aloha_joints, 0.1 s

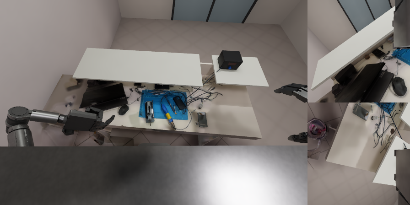R joints 0 28 40 92 -70 -137 -5, 210 -591 580, 11 -17 -98, -85 49 -19, 162, tips -100 4 163, -213 -171 119, -192 -197 119, -51 -80 42, -35 -101 41. L joints -81 -74 -125 88 -63 -111 6, 350 400 384, 91 26 -32, 25 -97 -5, 168, tips -105 4 160, -204 186 112, -182 211 113, -47 84 39, -29 104 39. Torso joints 311. Base. Camera 37 0 1074, 47 0 -88, 0 -100 -1
[-1.408, -1.291, -2.184, 1.542, -1.103, -1.931, 0.105, 1.00, -0.105, 0.004, 0.160, -0.204, 0.186, 0.112, -0.182, 0.211, 0.113, -0.047, 0.084, 0.039, -0.029, 0.104, 0.039, 0.002, 0.482, 0.691, 1.614, -1.225, -2.385, -0.091, 1.00, -0.100, 0.004, 0.163, -0.213, -0.171, 0.119, -0.192, -0.197, 0.119, -0.051, -0.080, 0.042, -0.035, -0.101, 0.041, 0.311, 0.000, 0.000, 0.000]

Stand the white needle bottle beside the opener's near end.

[-1.408, -1.291, -2.184, 1.542, -1.103, -1.931, 0.105, 1.00, -0.105, 0.004, 0.160, -0.203, 0.186, 0.113, -0.181, 0.211, 0.114, -0.047, 0.084, 0.039, -0.029, 0.104, 0.039, 0.002, 0.482, 0.691, 1.614, -1.225, -2.385, -0.092, 1.00, -0.100, 0.004, 0.163, -0.213, -0.171, 0.120, -0.192, -0.197, 0.120, -0.052, -0.080, 0.042, -0.035, -0.101, 0.041, 0.311, 0.009, 0.005, 0.003]
